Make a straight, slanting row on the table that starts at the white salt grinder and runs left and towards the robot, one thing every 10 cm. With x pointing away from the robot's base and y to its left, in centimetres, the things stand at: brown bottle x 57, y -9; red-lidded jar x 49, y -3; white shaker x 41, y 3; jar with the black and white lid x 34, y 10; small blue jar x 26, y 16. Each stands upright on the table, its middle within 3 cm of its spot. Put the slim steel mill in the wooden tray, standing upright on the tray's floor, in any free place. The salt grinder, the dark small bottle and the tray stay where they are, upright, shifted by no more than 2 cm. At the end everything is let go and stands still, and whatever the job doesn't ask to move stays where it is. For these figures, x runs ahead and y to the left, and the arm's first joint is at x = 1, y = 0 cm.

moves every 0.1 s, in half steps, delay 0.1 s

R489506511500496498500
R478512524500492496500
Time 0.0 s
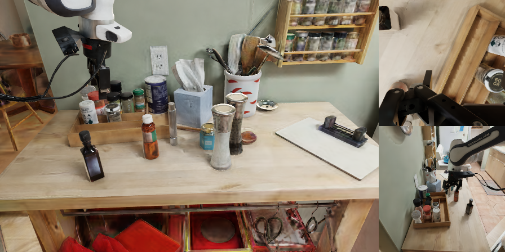C530 R427574432480598505450486586088e373466339

R460522545499484490500
R449530560499476484500
R456530557499476484500
R453530559499472482492
R455530561500470480492
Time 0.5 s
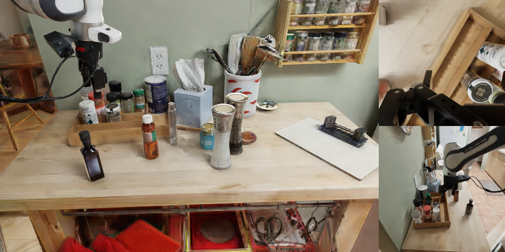C530 R418578440486599503438489578086e373466342

R468522552499476484494
R466522556499474484500
R471520558499476486500
R473518558499476486500
R478514552501482488500
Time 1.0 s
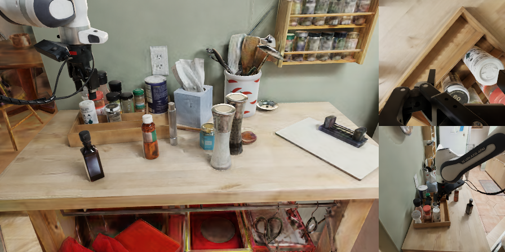C530 R410582449494600500424496565080e374467347

R480512547501488492500
R485510541500492494500
R489508537500494494500
R491506533500494494500
R492506531500496494500
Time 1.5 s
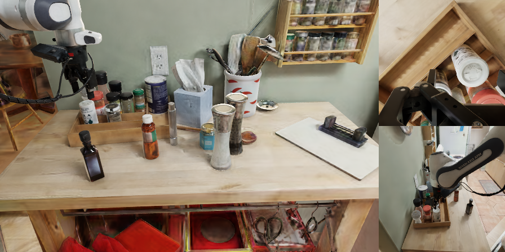C530 R406585454497600499419498559080e376468351

R492504529502496494500
R492504529502496494500
R492504527502496494500
R496502524
R498500520
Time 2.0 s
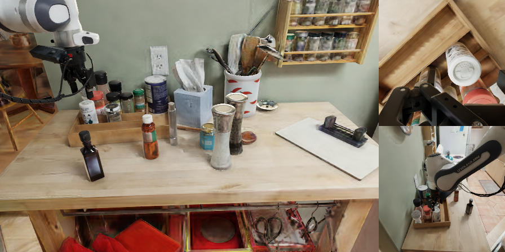C530 R404586457499600500417499556080e377469353

R503498516
R503498514
R503498514
R503498512
R501500508
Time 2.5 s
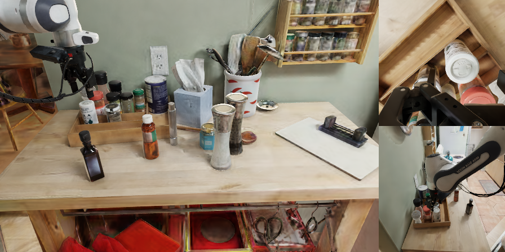C530 R404586458500600500417500556080e377469353

R500500504
hold
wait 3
R502510498
R502520496
R502538496
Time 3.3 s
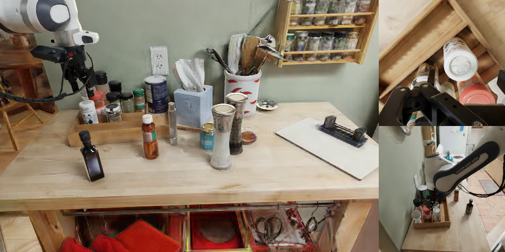C530 R404586459500600501418500557080e378469355

R502554496
R502560494
R501562492
R501550492
R501540490
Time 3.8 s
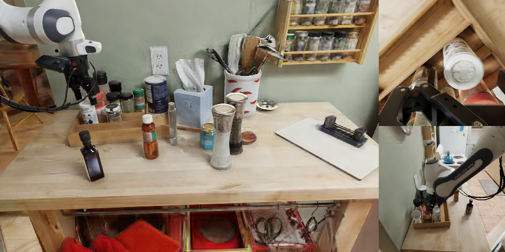C530 R404595460500600500417500556080e381471358

R501524490
R501512488
R501506488
R501502488
R501502488500500500460
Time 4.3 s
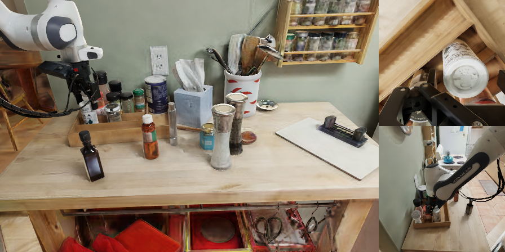C530 R404598460500600500417500556080e382472361

R501502488500500500460
R501502488500500500460
R503500490500500500460
R503498492500500500460
R503496492500500500460
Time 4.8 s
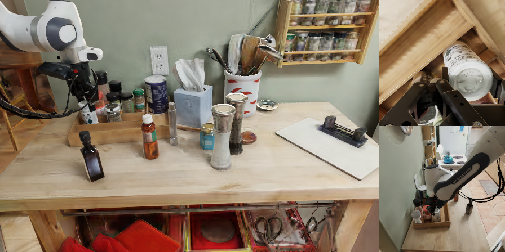C530 R404599460500600500417500556051e382472361

R503496492500500500460
R503496492500500500460
R502496494
R500496498
R500498498
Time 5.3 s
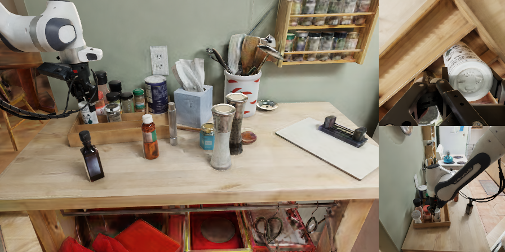C530 R404599459500600500418500557051e382471360

hold
R500490498
R500482498
R500462500
R496446500
R494426500
R494412500
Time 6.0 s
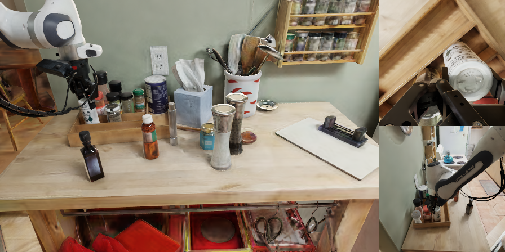C530 R405594459501600502418500557051e380470357

R494428502
R494452504
R494478506
R493492508496498506490
R493498510496498506490
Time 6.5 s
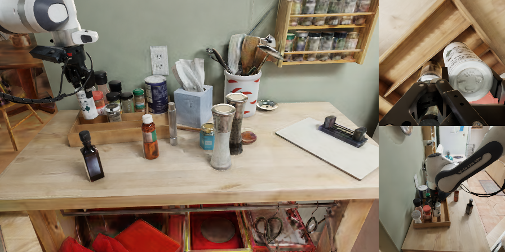C530 R405585457502600501418501557051e377469352

R495498512
R497498514
R497502512
R499504510
R498506506
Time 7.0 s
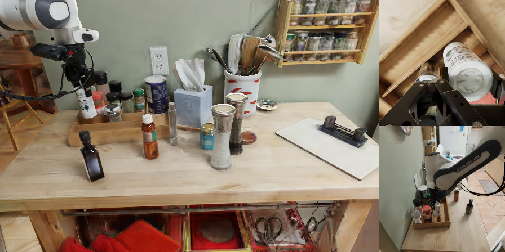C530 R405585459500600500417500556051e377469353

R498504502
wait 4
R500496498
R502496498
R502496498
R502498496
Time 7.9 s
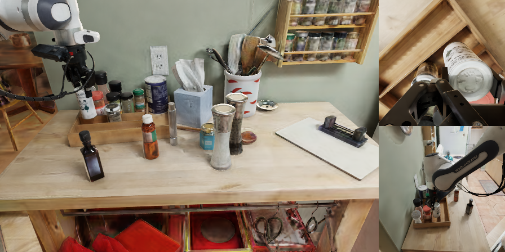C530 R404585459499600500417500556051e378469354

R502498496
R507486487
R512476479
R526470454
R537468431500502500490
R540472419
R549480409500504498490
R551486406500506498490
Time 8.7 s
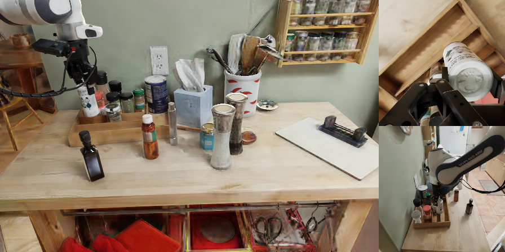C530 R411580451500600500418500558051e375468348

R554492404502506500490
R538496427
R541502431502506500490
R549506434502506500490
R560512428502508500490
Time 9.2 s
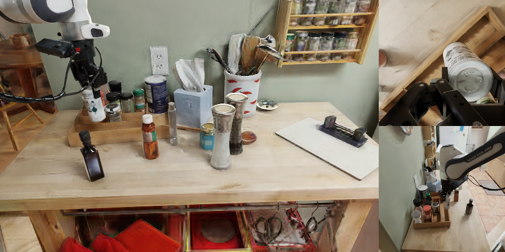C530 R420578439500600499421500561051e371466341

R549510442
R552514444502506500490
R556518444502506498490
R565524439504506498490
R556522450504504498490
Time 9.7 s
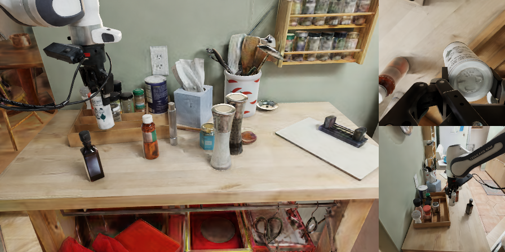C530 R431580429499600498424500565051e371466339

R556526446504504496490
R556530444504506496490
R561534436504506496490
R550530448504504496490
R541536441502502494490
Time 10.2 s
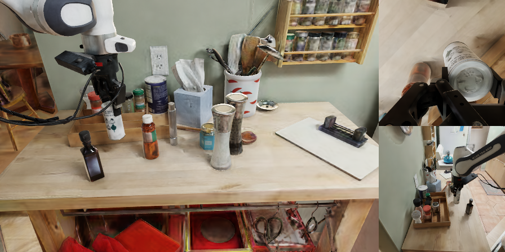C530 R441584418498600499428499569051e373466338

R531542434502502494490
R526548424502502494490
R521538437502500494490
R512540445502498494490
R506540454503496492490
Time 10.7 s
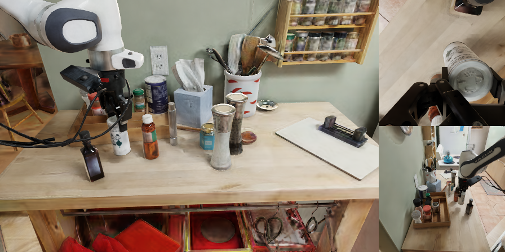C530 R445591408497600499430498571051e373466337

R503542460503496492490
R503540462503496492490
R504536470502498494490
R506532478502498494490
R507528487500498494490
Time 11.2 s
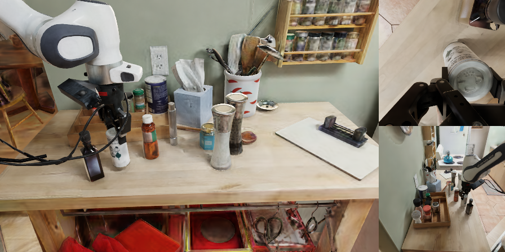C530 R444597404498600500430499571051e374466337

R509528491500496494490
R511528493500496494490
R504524494500496494490
R498520496500496494490
R498516496500496496490
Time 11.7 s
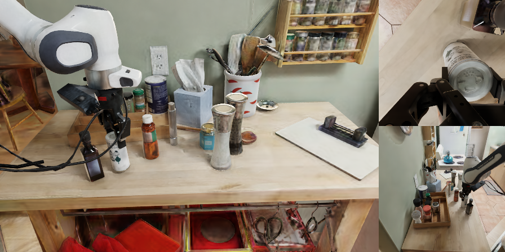C530 R444599403498600500430499571051e374466337

R500514498500496494528
R502512498500496494528
R502512500500496494528
R502512498500496494521
R502512498500496494511
